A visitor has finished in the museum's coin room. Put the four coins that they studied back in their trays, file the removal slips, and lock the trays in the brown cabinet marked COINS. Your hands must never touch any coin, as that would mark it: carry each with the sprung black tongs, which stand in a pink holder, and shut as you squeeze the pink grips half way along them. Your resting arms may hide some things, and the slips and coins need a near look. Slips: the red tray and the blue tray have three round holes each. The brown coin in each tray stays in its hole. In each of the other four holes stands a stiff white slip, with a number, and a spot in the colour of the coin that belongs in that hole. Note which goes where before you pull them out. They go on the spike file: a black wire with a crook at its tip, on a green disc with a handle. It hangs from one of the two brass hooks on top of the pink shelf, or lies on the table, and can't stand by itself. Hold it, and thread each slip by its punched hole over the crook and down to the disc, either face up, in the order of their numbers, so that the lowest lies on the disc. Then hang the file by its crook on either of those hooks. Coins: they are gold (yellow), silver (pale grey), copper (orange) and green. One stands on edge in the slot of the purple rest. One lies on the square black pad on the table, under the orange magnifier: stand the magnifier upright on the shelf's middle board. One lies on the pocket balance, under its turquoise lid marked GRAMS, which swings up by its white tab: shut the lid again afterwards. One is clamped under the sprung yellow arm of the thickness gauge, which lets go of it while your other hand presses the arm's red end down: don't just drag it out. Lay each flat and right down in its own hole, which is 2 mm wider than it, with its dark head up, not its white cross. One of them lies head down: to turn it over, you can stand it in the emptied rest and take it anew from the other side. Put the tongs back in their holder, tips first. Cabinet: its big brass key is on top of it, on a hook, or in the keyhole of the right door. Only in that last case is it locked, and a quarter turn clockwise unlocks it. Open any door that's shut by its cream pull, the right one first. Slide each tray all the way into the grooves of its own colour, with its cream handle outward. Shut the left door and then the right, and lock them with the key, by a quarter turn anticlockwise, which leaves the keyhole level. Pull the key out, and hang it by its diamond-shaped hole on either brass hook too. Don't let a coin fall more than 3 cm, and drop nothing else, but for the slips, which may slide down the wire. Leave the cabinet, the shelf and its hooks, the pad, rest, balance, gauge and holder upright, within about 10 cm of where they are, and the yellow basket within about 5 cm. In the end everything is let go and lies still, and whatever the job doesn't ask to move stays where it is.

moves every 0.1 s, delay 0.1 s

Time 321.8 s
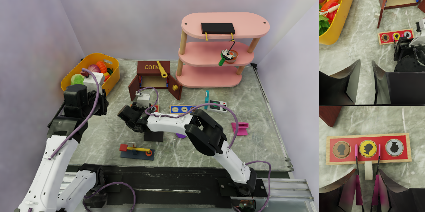C557 R481703373504552585600500495036 L444655358516550585599498483018

R500499500
R500498500
R501498499
R501498499
R501498499
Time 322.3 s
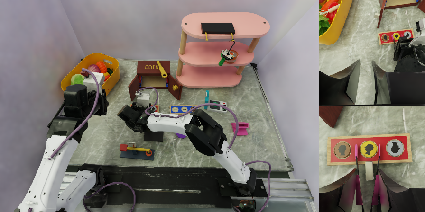C557 R481703373504552585600500495036 L444655358516550585599498483018

R501498499
R501498499
R501498499
R501498499
R501498499
R501498500
R500497500
R500496500
R499496501
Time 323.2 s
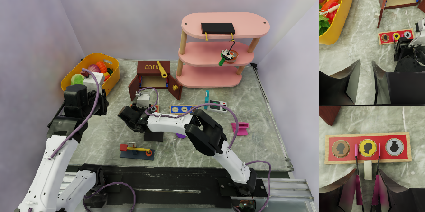C557 R481703373504553585600499496036 L444655358516550585599498483018

R499496500
R501481499
R502466497
R512463486498497500500
R520464476497494500500
R526472467496491499500
R520485473497492498500
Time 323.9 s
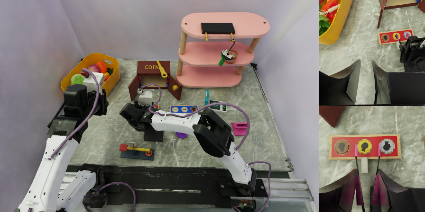C557 R487693368501555584600499499036 L444655358516550585599498483018

R517492474496491498500 L501503497497496499500
R517496473496491498500 L502507493494492498500
R524496468495490497500 L504510490492489496500
R516491475497492500500 L501509491492489496500
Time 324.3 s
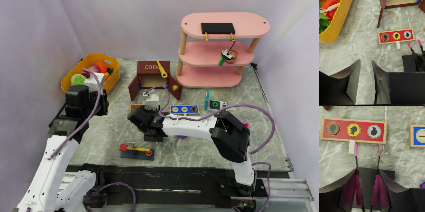C557 R494692358496559581600495508036 L445656357514552584599496486018

R514486475498492502500 L499509490491487496500
R516488474497491501500 L498508490491486496500
R523493468496490498500 L501508488491485495500
R516494475496492499500 L499505490493487496500
